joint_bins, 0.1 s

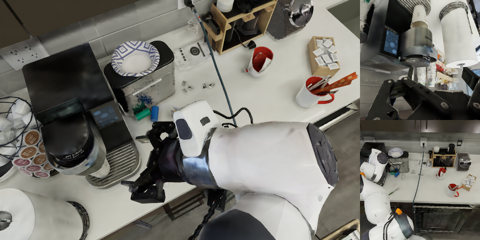R joints -6 -24 35 -124 52 144 -53, 502 368 420, 47 60 -65, -78 62 0, 88. Camera 334 342 902, 39 -19 -90, -43 -90 0

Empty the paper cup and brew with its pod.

128 128 128 128 128 128 128 255
